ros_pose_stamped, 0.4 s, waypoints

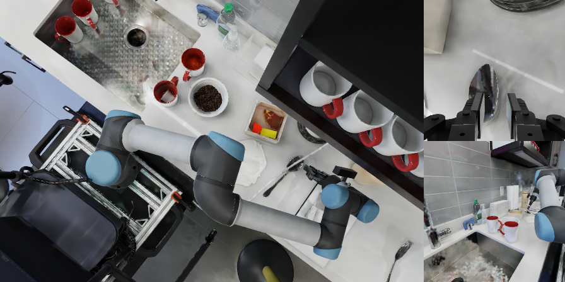R 459 -576 57, 12 63 -77, 42 -73 -53, 20. Camera 201 -302 1433, 8 6 -99, 62 -78 0
pose: {position: {x: 0.4589, y: -0.5760, z: 0.0572}, orientation: {x: -0.923, y: -0.185, z: -0.126, w: 0.314}}
gripper: {position: 0.0203}

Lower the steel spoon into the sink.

pose: {position: {x: 0.4617, y: -0.5519, z: 0.0299}, orientation: {x: -0.923, y: -0.185, z: -0.127, w: 0.314}}
gripper: {position: 0.0202}
